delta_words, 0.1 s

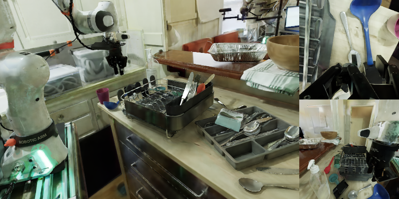R -200 292 998, 0 100 1, -83 0 56, 33. Camera 484, -4 43 90, 99 10 0

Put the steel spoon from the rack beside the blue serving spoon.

R up 4 near 3 tipaway 0 close 1
